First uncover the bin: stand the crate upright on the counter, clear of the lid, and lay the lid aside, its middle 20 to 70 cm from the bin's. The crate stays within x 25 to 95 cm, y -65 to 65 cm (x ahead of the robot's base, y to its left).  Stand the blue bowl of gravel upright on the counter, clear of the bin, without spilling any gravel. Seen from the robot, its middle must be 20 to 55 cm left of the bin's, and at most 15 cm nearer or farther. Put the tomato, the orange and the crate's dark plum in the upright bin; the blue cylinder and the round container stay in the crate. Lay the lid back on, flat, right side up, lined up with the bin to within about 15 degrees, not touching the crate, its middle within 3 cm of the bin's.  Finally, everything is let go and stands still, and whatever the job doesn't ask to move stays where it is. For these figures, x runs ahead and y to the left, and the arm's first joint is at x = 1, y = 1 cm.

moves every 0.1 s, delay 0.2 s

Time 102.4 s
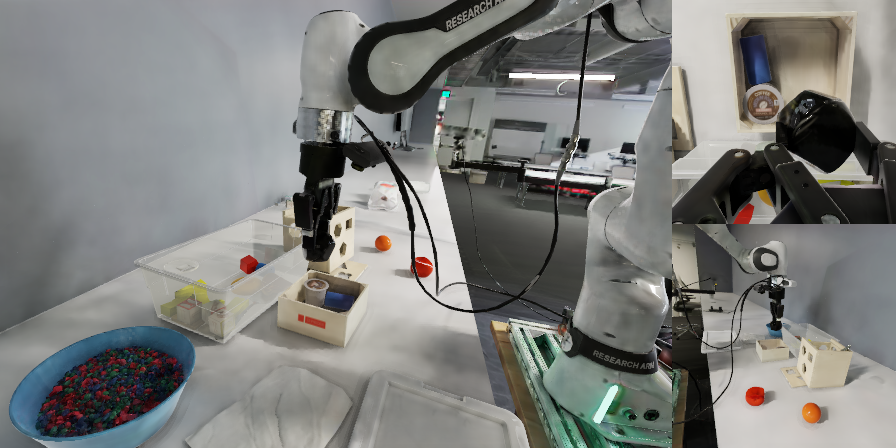C517 R490549389498600501462500408050e604447374

R463496520
R462499522
R459499526
R466498521498498499490
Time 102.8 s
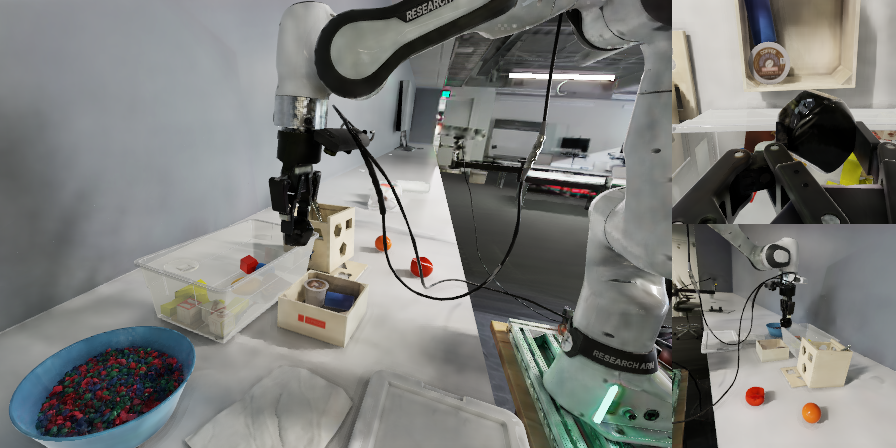C517 R480547396499600501460500408050e596449378

R466504522498498499490
R466508523498497499490
R464512526499497500490
R470509521499496500490
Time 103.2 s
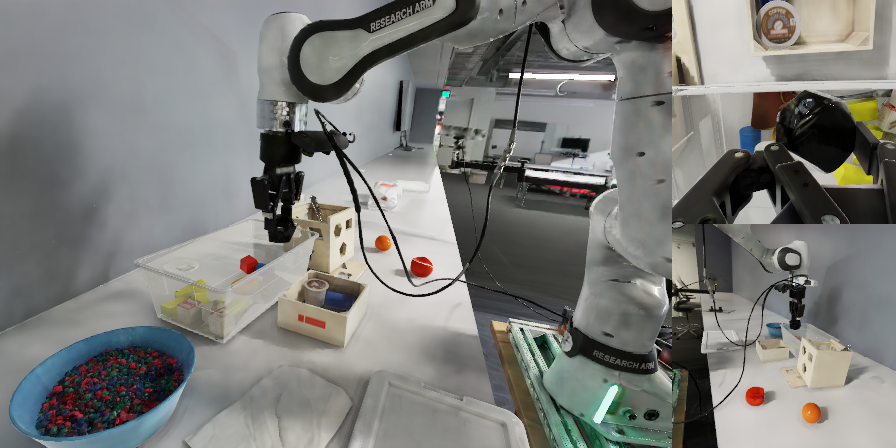C517 R471549403499600500459500409050e587453383

R471514520499496500490
R470518520499496500490
R468523522499497500490
R472518517499497501490
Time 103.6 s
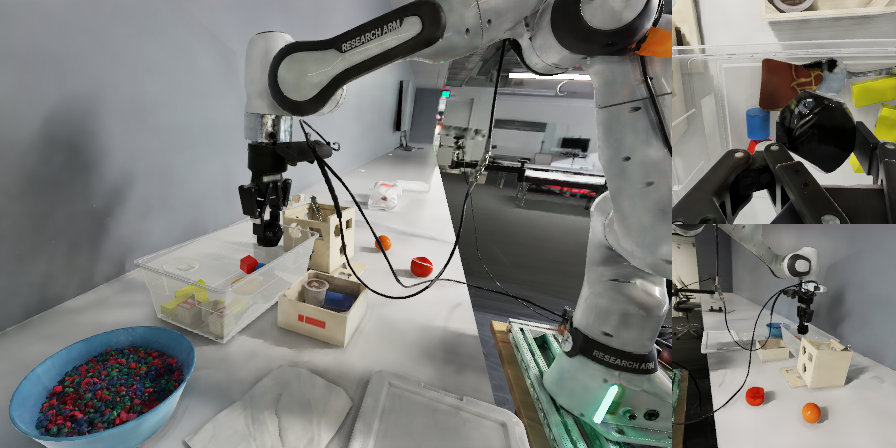C517 R465555410500600500458500409050e579458387

R474523514500497501490
R477523510500496502490
R478523508500496502490
R479520507500496503490
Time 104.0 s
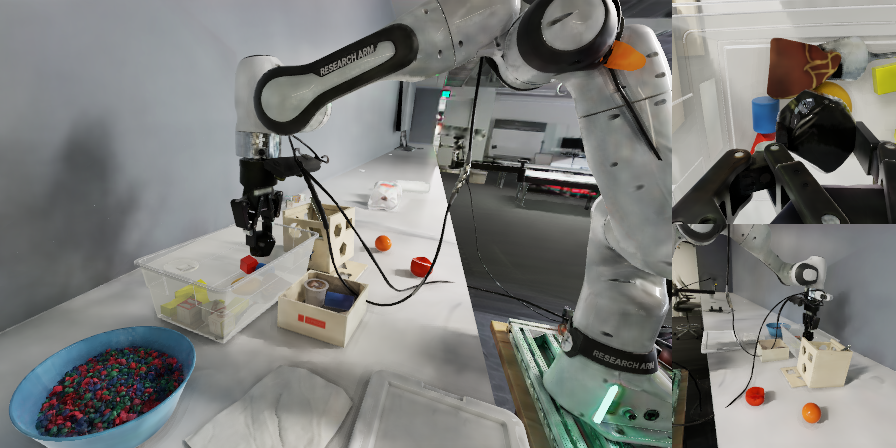C517 R460563416501600499458500409050e572464390

R482517506500496503490
R485513504501496503490
R487509502501497503490
R488506501501497503490
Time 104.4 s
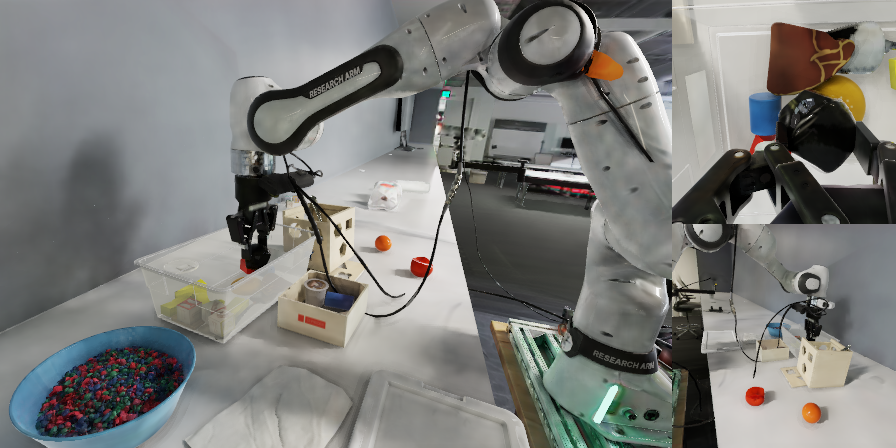C517 R457571417502600498458499409050e568468392

R489502501501497503490
R490501501501497503490
R490502501501497503490
R490503501501497503490
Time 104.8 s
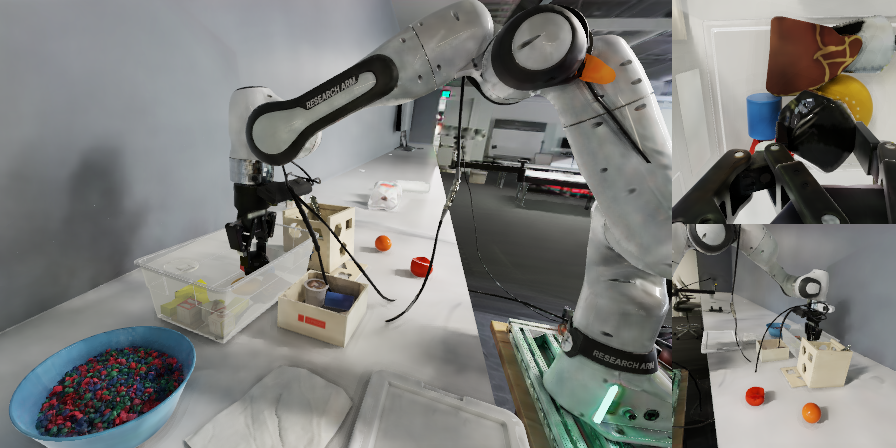C517 R457575418502600499458499409050e566470393

R491504501501497502490
R491502500501497502490
R491499500501497503490
R491496500501497503514
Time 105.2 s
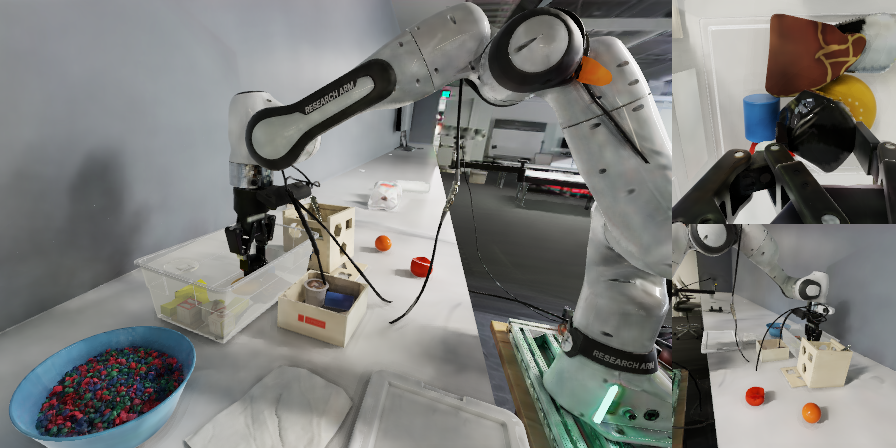C517 R457577418502600498458499409050e565470393

R491497500501497503514
R492497500501497503514
R492497500501497503507
R494497500501497502500
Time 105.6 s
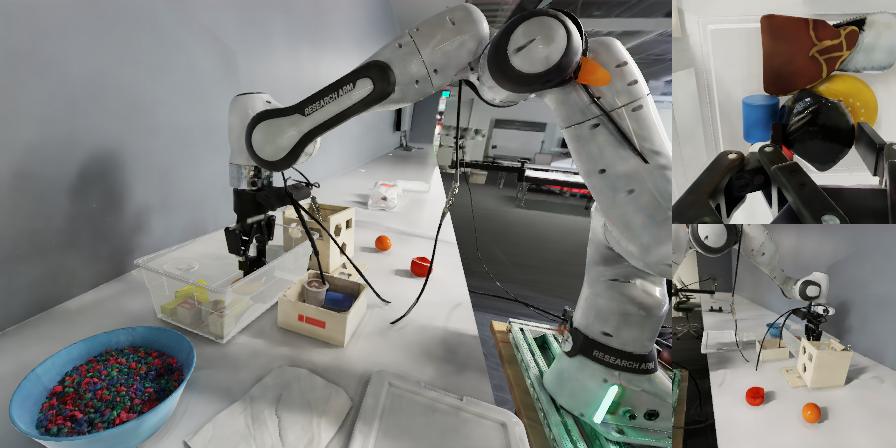C517 R456577418501600499458499409060e565471393

R496497499
R497497499
R498497499
R499498500
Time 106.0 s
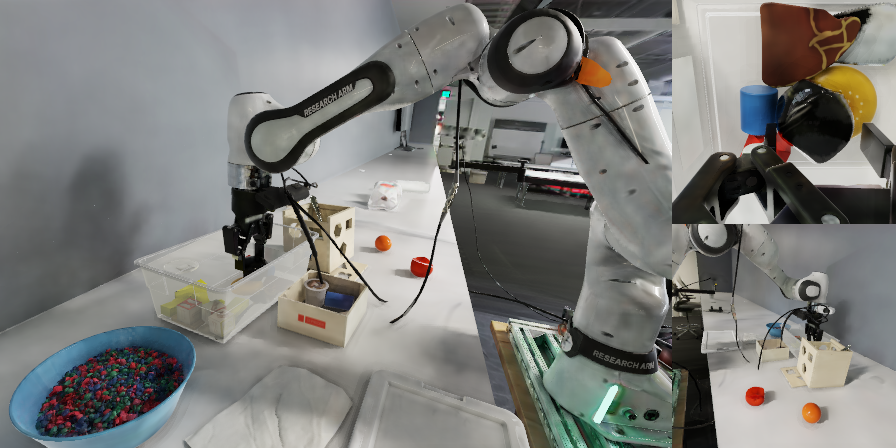C517 R455577418499600500461500408063e565471393

hold
hold
hold
R501500498
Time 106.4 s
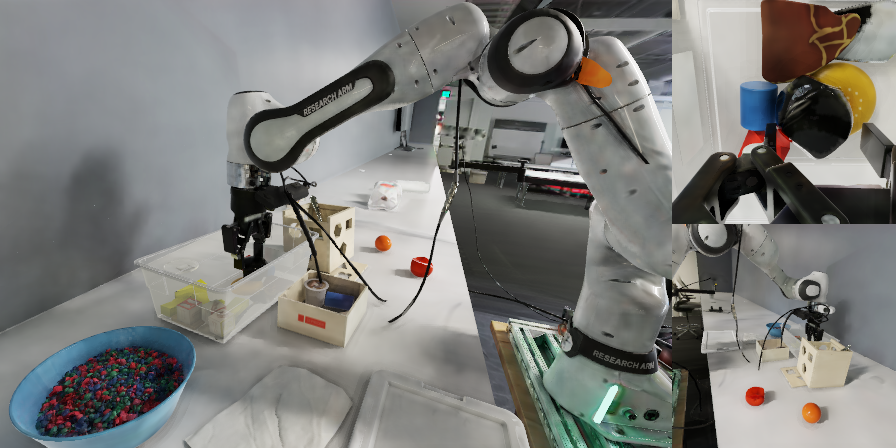C517 R454577418499600500461500408063e565471392

R501500498
hold
hold
hold
hold
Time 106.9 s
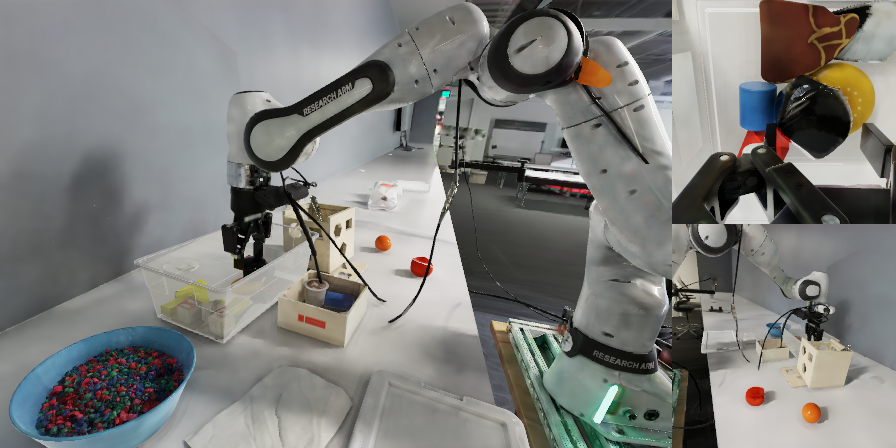C517 R454577418499600500461499408063e565471392

R501488500
R501476500
R504457501
R509442503
R519432509
R528428516
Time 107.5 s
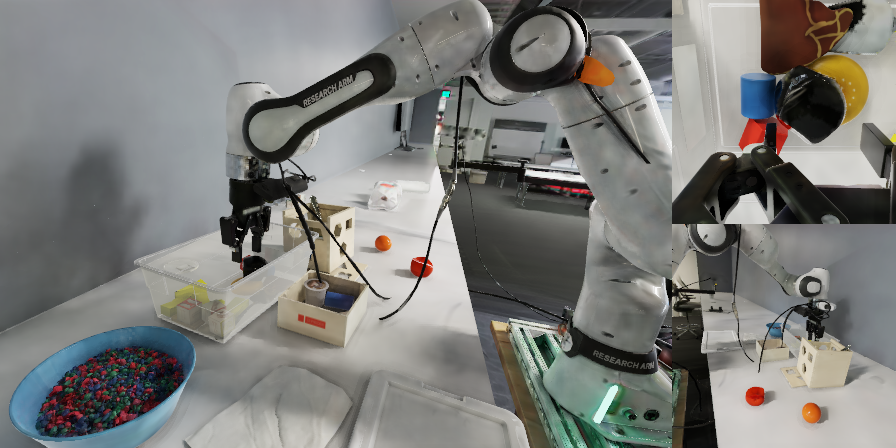C517 R453571418498600500461499408063e566469392

R539435526
R547442533
R550458533
R551471530
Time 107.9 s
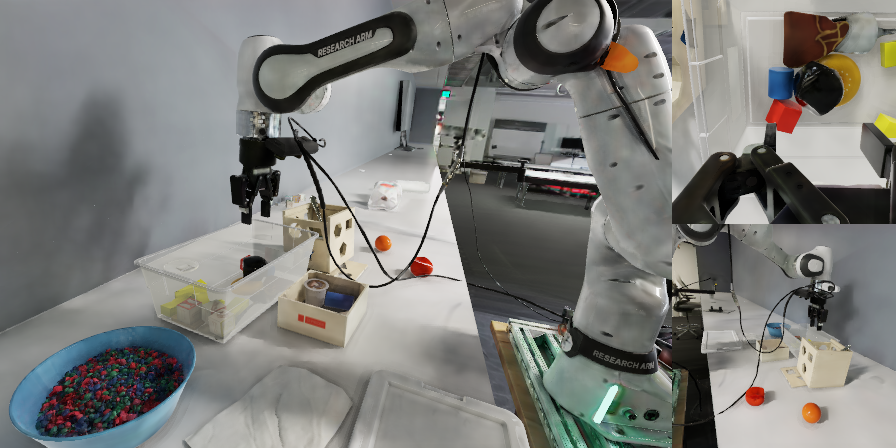C517 R458550424498600500461499408063e573463391

R550481526
R539489516
R539493516
R541494518
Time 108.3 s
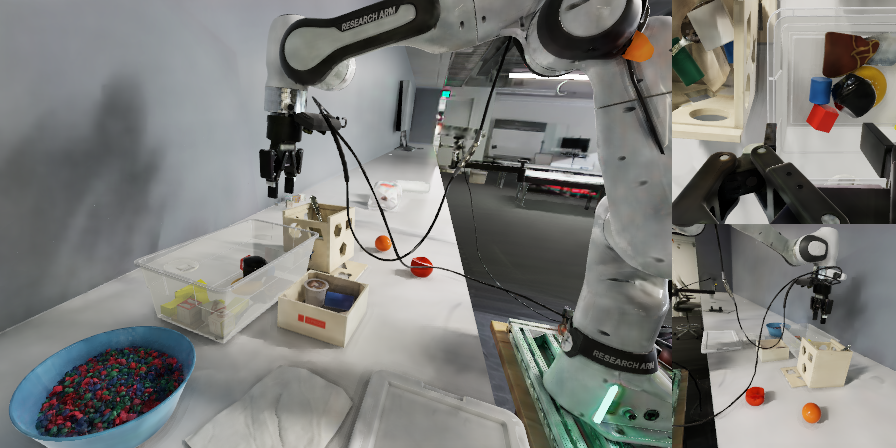C517 R469540435498600500461499408063e582457391

R545493523
R538494518
R539495518499501499506
R541498519499500499506
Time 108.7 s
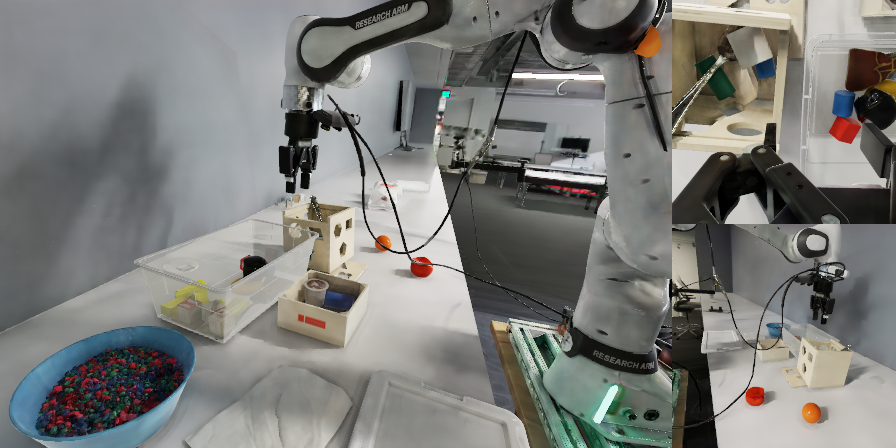C517 R478538441498600500461499408063e587455391

R545499523
R537500518
R537501518
R537503519
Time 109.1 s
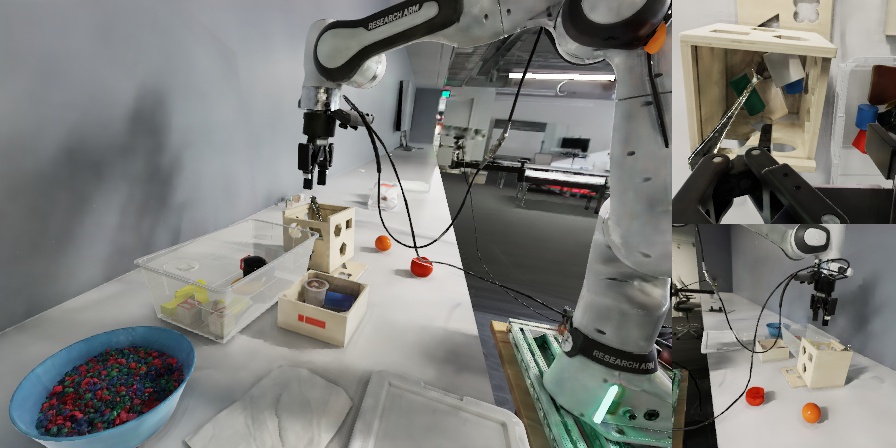C517 R488537449499600499461498408069e592452390

R541505523
R533505518
R533507519501501501507
R533508520502501501507
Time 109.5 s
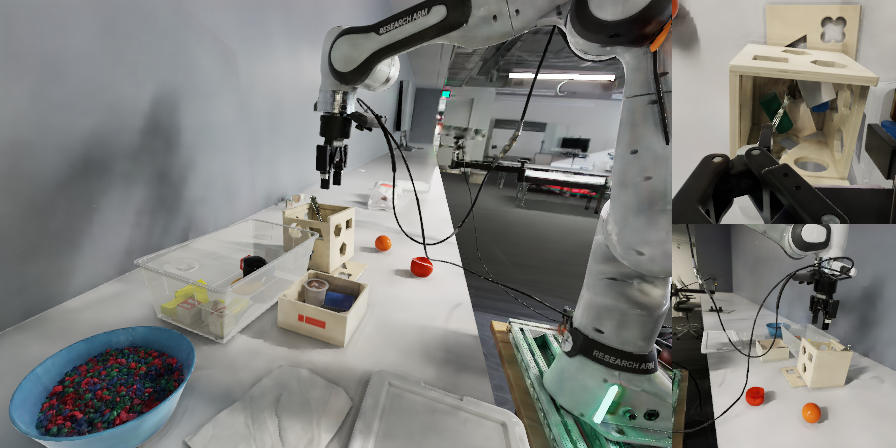C517 R497538456500600498461498408069e595451390

R537510524
R530508519
R532510520
R533512521
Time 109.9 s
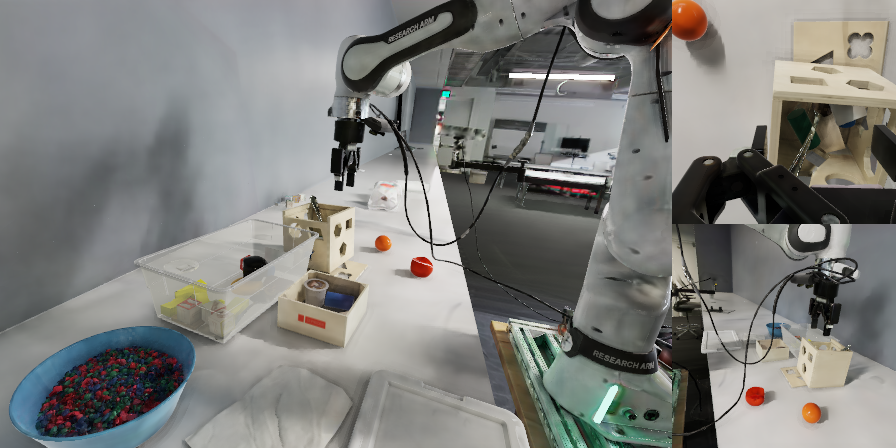C517 R506540463500600498461498408077e598450390

R536515524
R529512518
R529514518
R530516518
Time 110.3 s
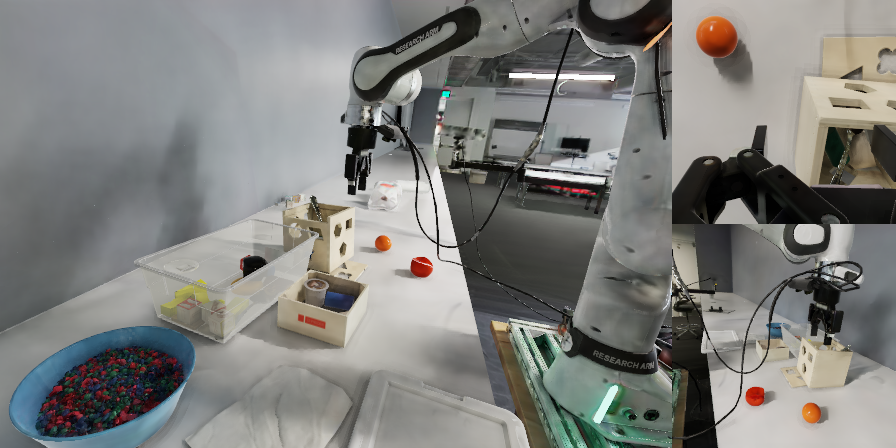C517 R515544470501600498460499408077e601450391

R533520522
R527516517
R526519517
R525523517
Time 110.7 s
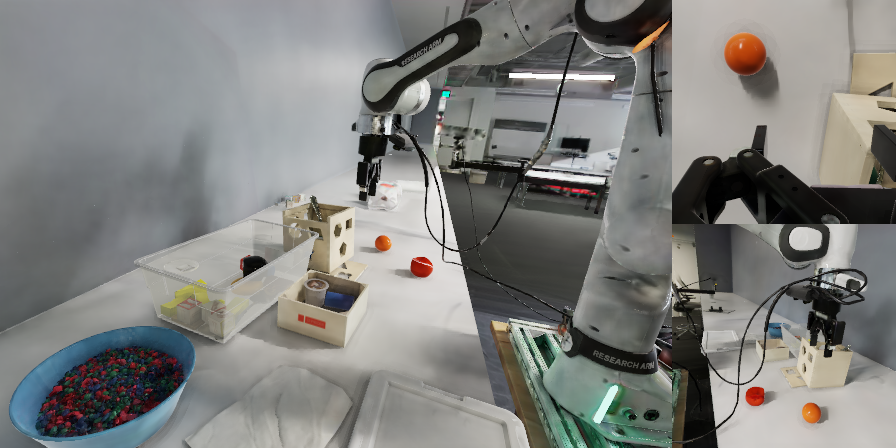C517 R523549477501600498460499408077e602450392

R527528519
R521525516
R517527514
R512527511
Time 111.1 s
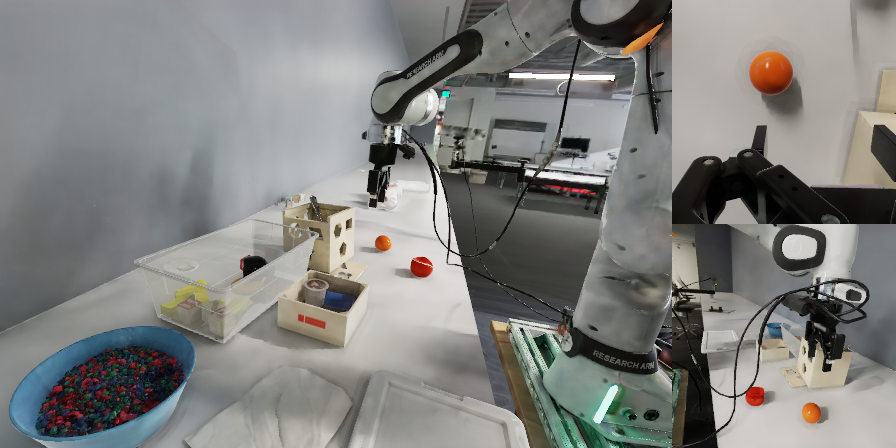C517 R531554482500600499460499408077e603450393

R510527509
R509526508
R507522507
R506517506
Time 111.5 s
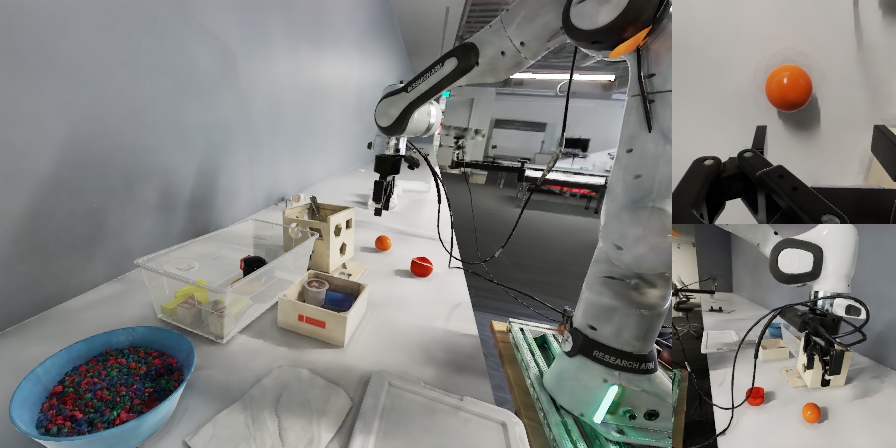C517 R535561485500600499460499408077e602450396

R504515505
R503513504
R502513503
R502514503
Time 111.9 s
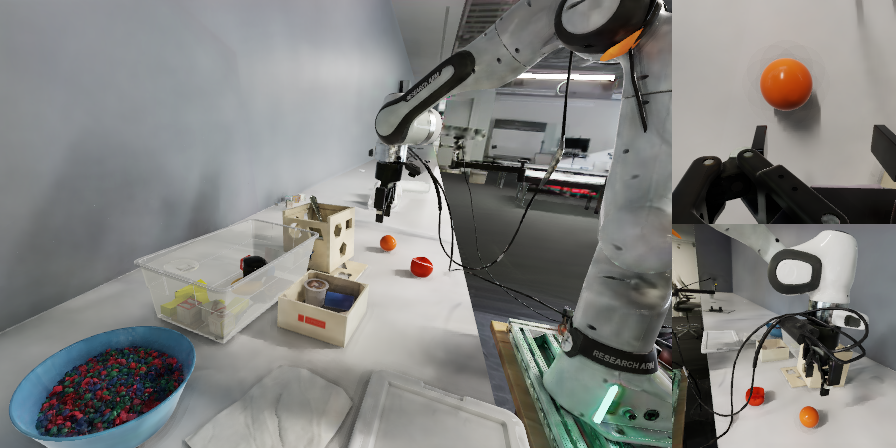C517 R537566486500600499460499408077e601451397

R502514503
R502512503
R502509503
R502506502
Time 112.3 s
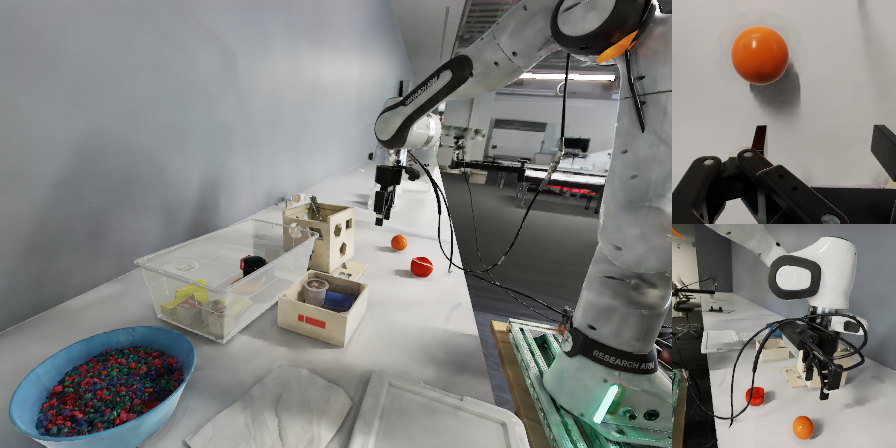C517 R537568486500600499460499408077e600452398

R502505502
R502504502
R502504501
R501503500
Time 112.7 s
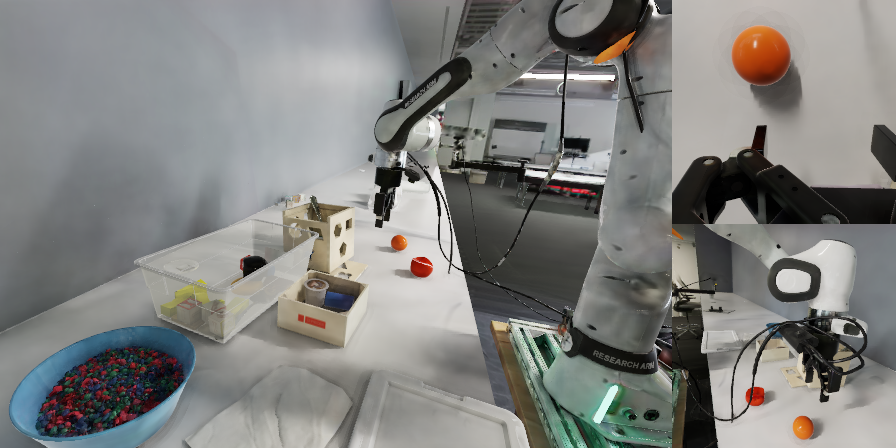C517 R537569487500600499460499408077e600452398

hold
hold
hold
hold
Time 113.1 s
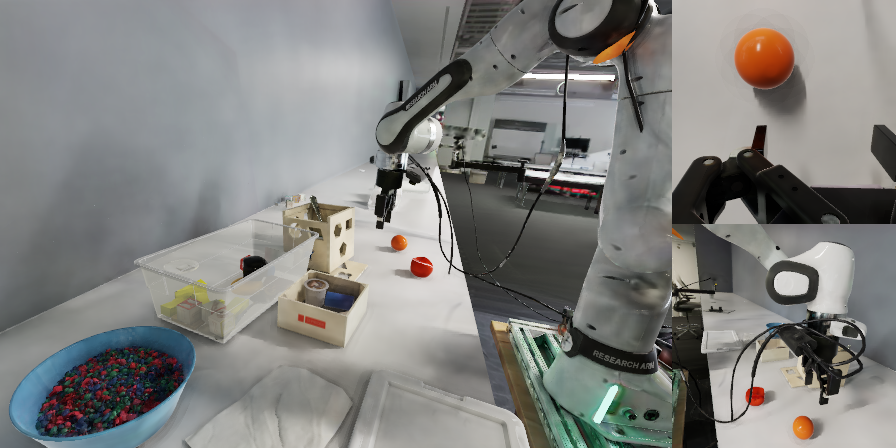C517 R538570487500600500460499408077e600452399

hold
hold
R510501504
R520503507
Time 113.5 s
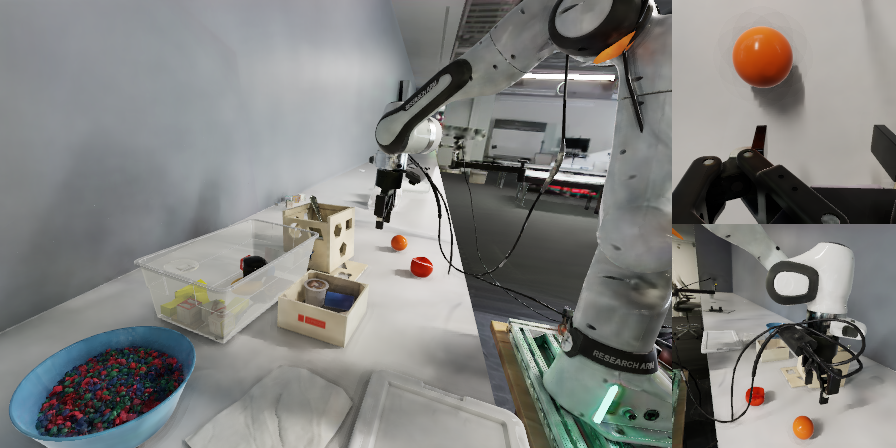C517 R537571487499600499461499408077e600452399

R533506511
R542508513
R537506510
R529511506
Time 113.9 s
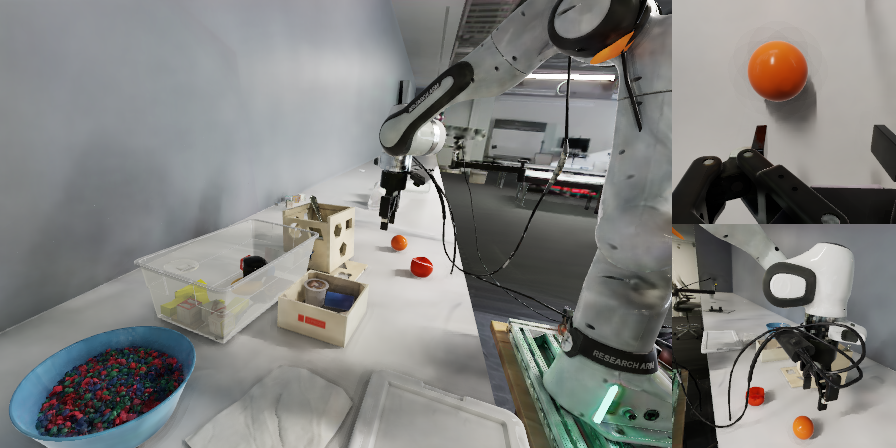C517 R543572490500600499460499408077e601452399

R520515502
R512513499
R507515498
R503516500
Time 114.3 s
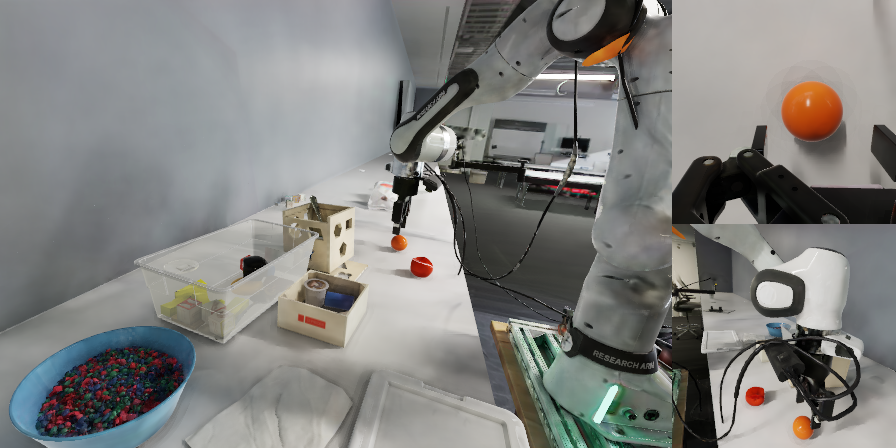C517 R552576492500600499460499408077e602452400

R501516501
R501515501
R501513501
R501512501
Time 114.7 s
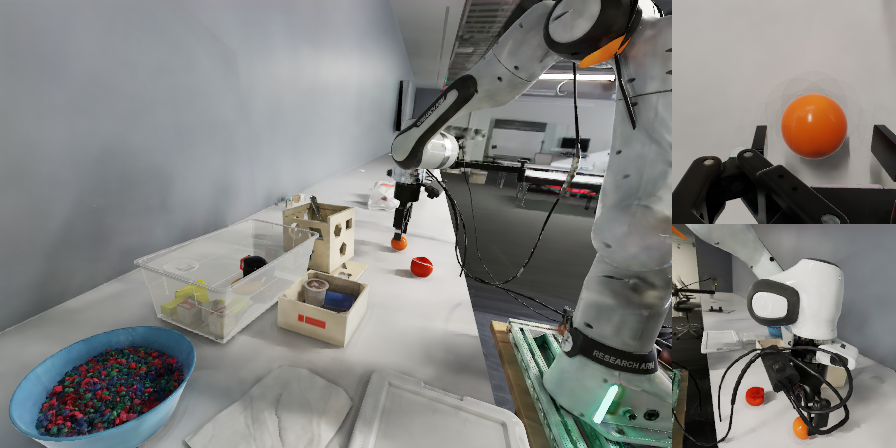C517 R553580492499600499460499408077e602453401

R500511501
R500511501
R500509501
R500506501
